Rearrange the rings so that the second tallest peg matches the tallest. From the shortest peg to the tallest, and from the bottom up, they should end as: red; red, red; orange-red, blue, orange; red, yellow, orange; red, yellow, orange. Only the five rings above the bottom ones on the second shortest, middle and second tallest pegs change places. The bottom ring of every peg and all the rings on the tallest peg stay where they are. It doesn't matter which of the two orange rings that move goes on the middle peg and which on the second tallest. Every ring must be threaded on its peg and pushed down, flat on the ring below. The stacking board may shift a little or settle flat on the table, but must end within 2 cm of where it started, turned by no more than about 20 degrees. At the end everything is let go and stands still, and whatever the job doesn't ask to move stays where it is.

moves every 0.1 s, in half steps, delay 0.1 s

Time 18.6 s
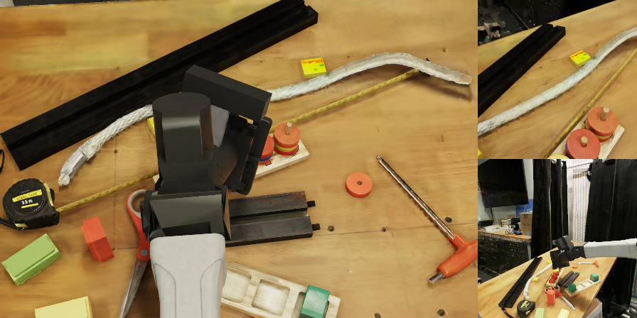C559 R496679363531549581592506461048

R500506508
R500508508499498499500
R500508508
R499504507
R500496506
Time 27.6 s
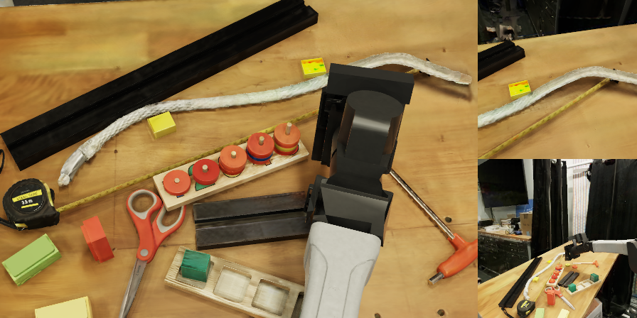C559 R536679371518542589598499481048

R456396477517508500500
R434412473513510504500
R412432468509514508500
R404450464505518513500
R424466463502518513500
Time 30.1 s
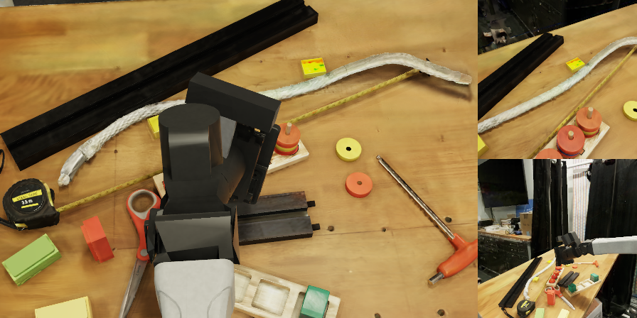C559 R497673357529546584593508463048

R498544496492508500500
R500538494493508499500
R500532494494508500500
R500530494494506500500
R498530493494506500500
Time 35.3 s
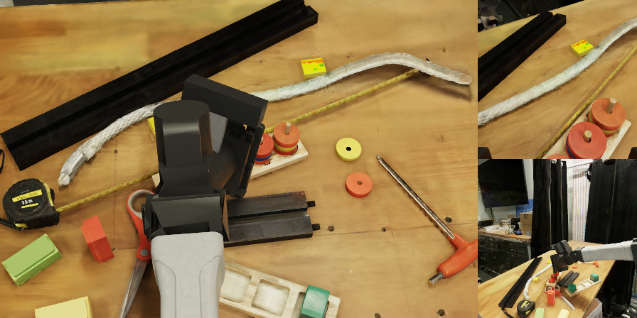C559 R495685364532551580592505461033

R501376484526500502490
R502344477531500502490
R502352477530500504490
R519360477530500501490
R535380478528498499490
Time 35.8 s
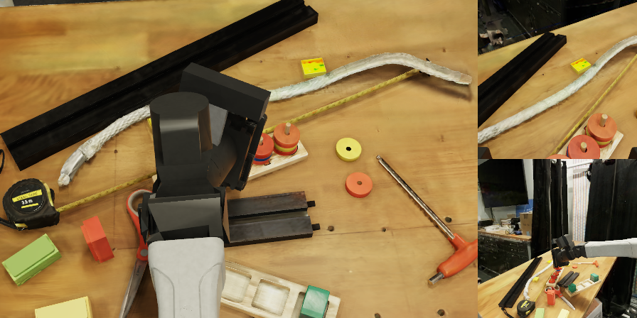C559 R496674363532545584592508461033

R562410479525496497490
R584428478524494495490
R583442480521494495490
R577454477520490494490
R565460473517486494490
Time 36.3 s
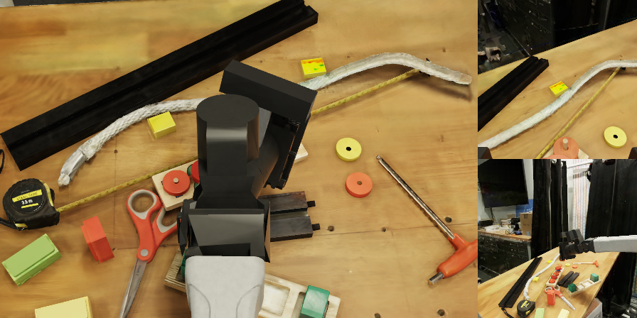C559 R510668361534538586591508460033

R563464466514484491490
R539452477517486494490
R545450471517488491490
R550452465517486491490
R560460455515486490490
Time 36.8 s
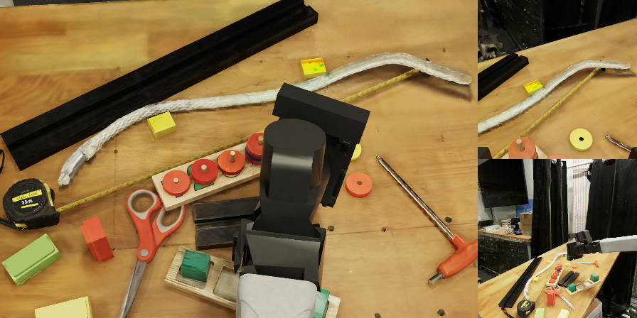C559 R522672356532538587593504464033

R546456464515488493490
R547460462515488490490
R544464459515486490490
R535466461515486490490
R535484467511488491490
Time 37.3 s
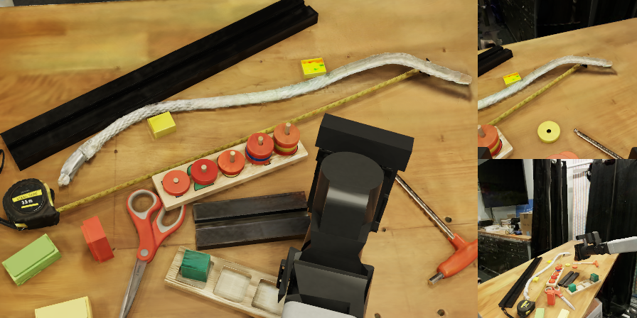C559 R534675349530538588594501467033

R532498475507490493490
R515518484503490497490
R504530490497490500490
R498538496496492502490
R497542497494494503490
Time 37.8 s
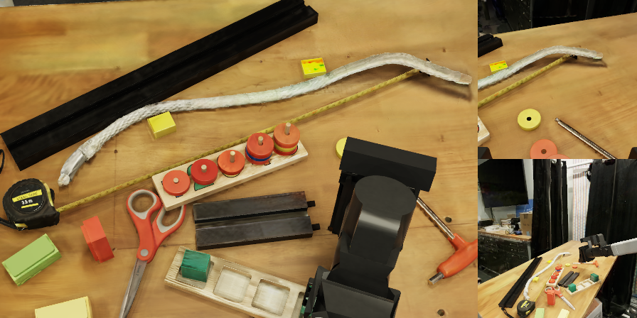C559 R539680346529539588595498470033

R497550494492496506490
R496548490492496506490
R495544487492496506490
R494540486492496506490
R494542486490496507490
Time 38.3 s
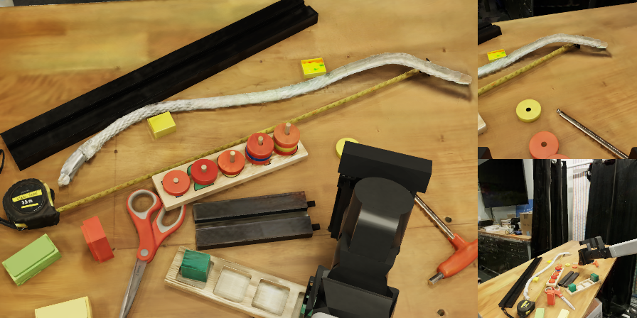C559 R539685346528542586595498470033

R494546483490496507490
R493546482487496507490
R494548480487496507490
R494544480487496507490
R494538480490496507490
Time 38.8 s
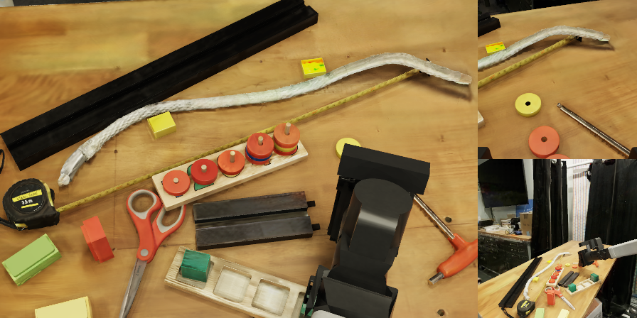C559 R539688346527544585596498471033

R494532480490496507490
R495528482492498506490
R495528482492498506490
R495528482492498506490
R497526483493498504490
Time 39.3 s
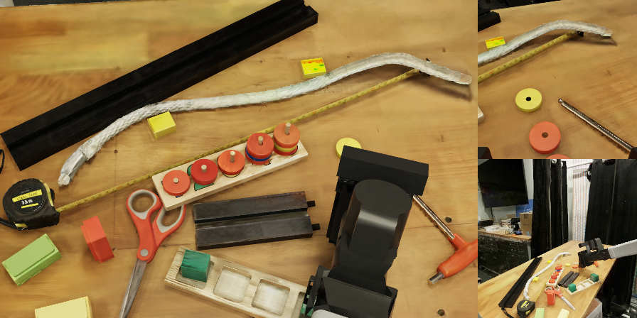C559 R539689346526546585596499471033

R497518486496498504490
R498506493
R499496499
R497496500
R497496500
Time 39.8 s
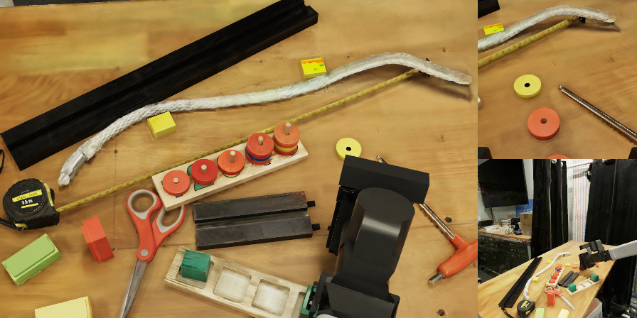C559 R539693344524549584596500472033

R499496499
R499496499
R499496499
R499496499
R499496499
R499496499
R499496499
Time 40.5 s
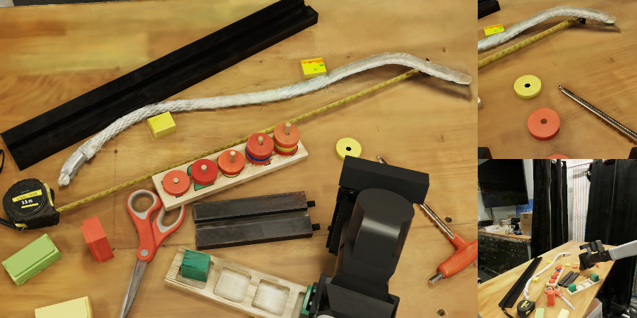C559 R539693344524549584596500472032

R499496499500500500517
R499496499500500500517
R499496499500500500513
R500488503
R503488503
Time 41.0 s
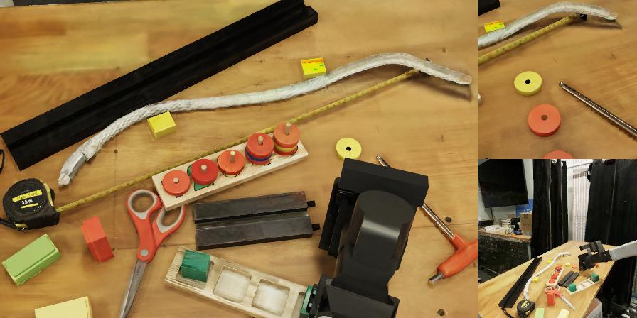C559 R538694344524549584596500472049

R503488503
R503490503
R500452500508502497500
R500414497517502494500
R501392496521502492500
R503380497525502491500
R493400510521504492500
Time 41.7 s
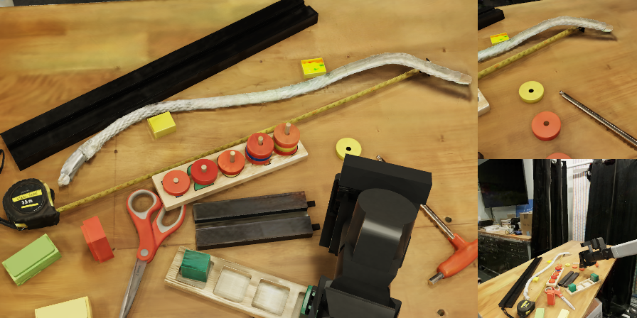C559 R538686342525545586596500473049

R482424522514504497500
R464444543509508503500
R446450556506510506500
R454466553506510506500
R454496550499514507500
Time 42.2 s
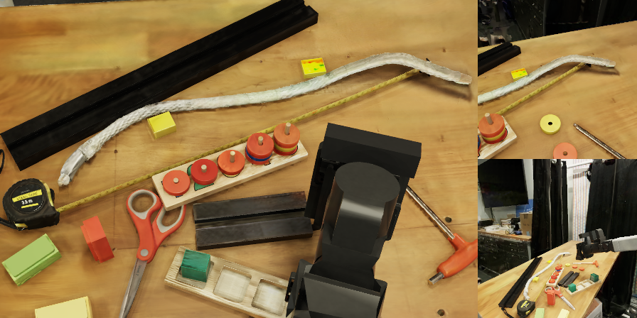C559 R531670347525537590596501473049

R456528546490518510500
R460540545486518512500
R446534545489518512500
R441524544490518510500
R451518539495520509500
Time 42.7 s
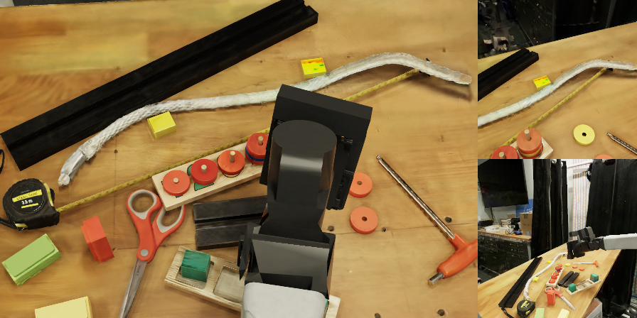C559 R519668354526541587595504470049

R454520533494518506500
R462528528493518504500
R469532526493516504500
R481532523493514504500
R490540519494512503500
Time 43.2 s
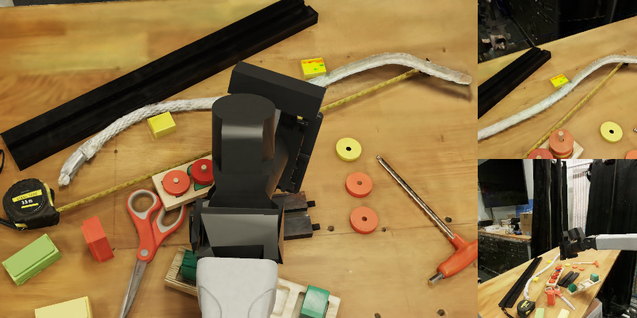C559 R508668358529544585593506465049

R499542518493512502500
R499544518494510500500
R498546520494508500500
R495542520494506500500
R495542520494506500500
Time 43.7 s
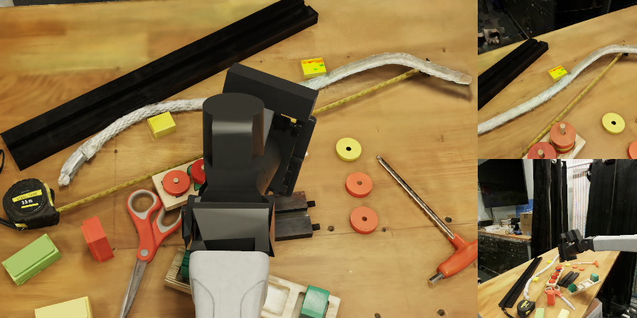C559 R507671359531547583592506462049

R495542520494506500500
R495536520497506500500
R496526518
R498520520
R499520518
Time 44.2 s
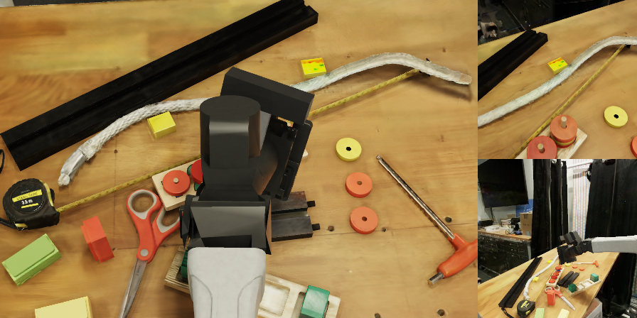C559 R507675359531549581592505462049

R499518518
R499520518
R499516518
R499508516
R500494511
R500484508506502500500
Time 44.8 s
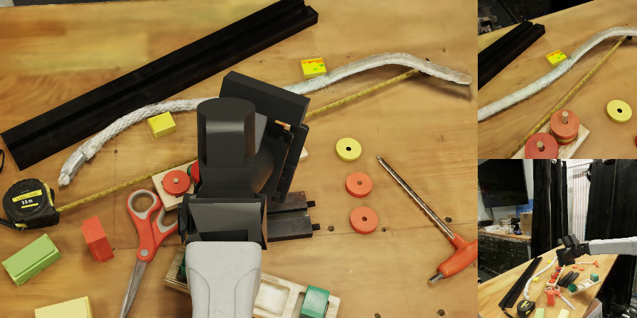C559 R506679360533551579591504460049

R500482508506500500500
R500488506
R500498503
hold
hold
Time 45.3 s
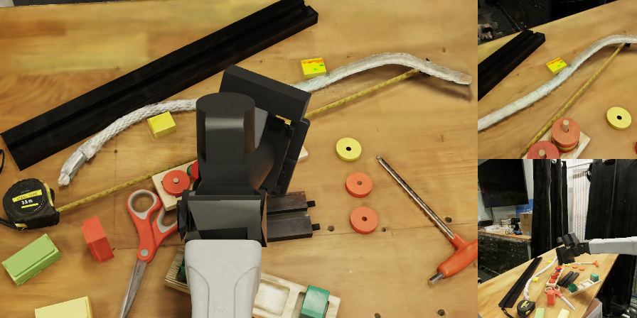C559 R507677361534549580591505459049

R499504499
R499504499
R499504499
R499504499
R499504499
R499504499
hold
R492498523503498500500
R488492541508496500500
R485488550510496498500
R487500534506496500500
R492510520500498500500
R496514510
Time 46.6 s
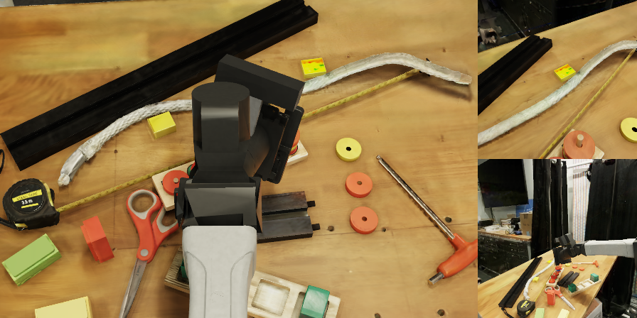C559 R505678367533547582591506460049

R497516509497498500500
R497516506
R497516506497498500500
R497516506
R497520506497498500500
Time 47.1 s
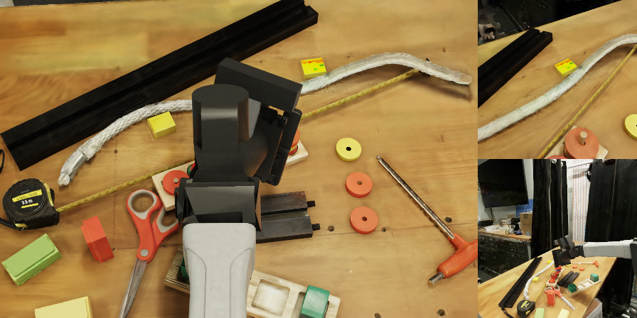C559 R505681367533549581592505460049

R497518506
R497514506
R497510503
R497506503
R497506503
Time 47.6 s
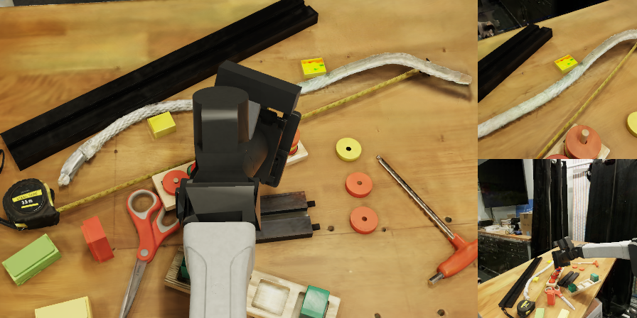C559 R505683368533549581592505460049

R499506501
R499506501
R499506501
R499508501
R499506501
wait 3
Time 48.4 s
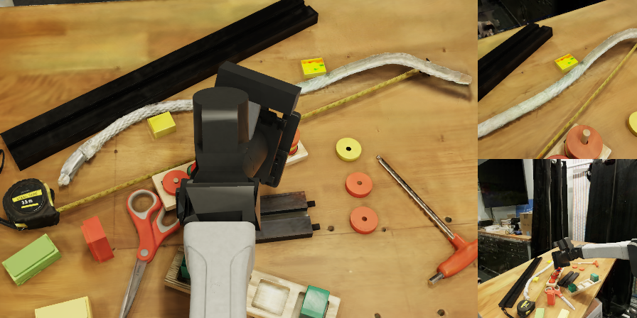C559 R505684368533549581592504460049

hold
R500500500500500500475
R500500500500500500475
R500500500500500500488
R500500500500502500492
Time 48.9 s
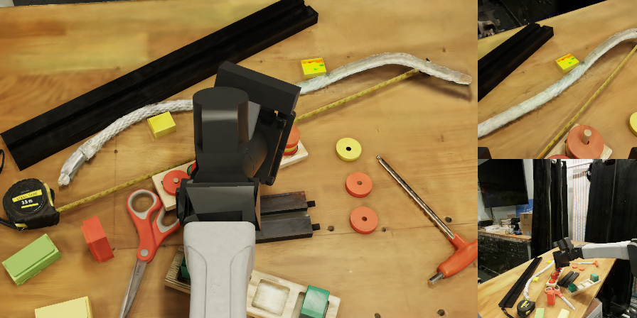C559 R505684368532549581592504460033

R500500500500502500492
R500500500500500500492
hold
R498458496508500500490
R500416492516500501490
R500388486521500501490
R500360480527500501490
R492342473531500499490
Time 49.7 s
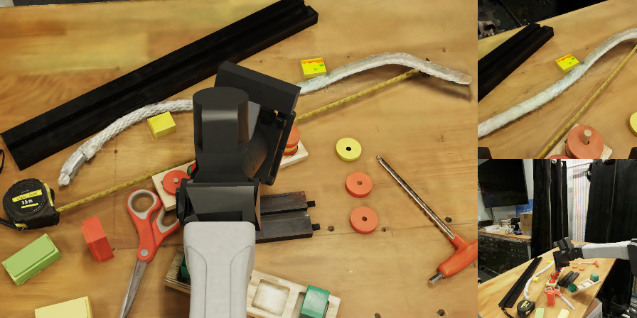C559 R505683368532549581592505460033

R494356475531502499490
R485366472530502498490
R464386460534502496490
R447398446538506495490
R441410429538508495490
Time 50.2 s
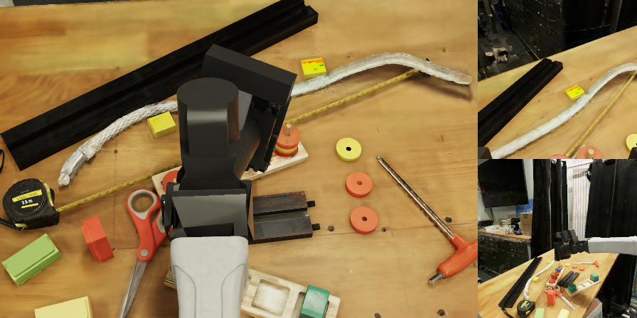C559 R501667365531537587592509463033

R446404426542510496490
R473404441540514499490
R493426452533516501490
R502452460525516499490
R505496472511514500490
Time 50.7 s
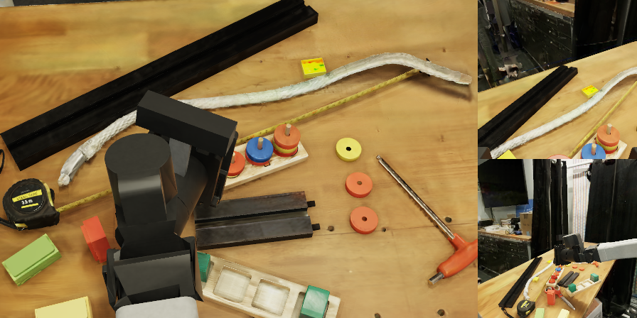C559 R488663355531525592593511465033

R504516484503512500490
R508512494503510500490
R511520494499510499490
R513536493493508499490
R511548491487508499490
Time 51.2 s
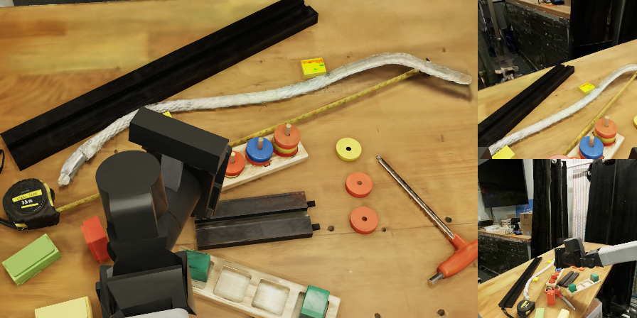C559 R487666354534524591592510463033

R511548488486508497490
R511544486486508497490
R511538483487508499490
R511538483486508497490
R512542481486508497490
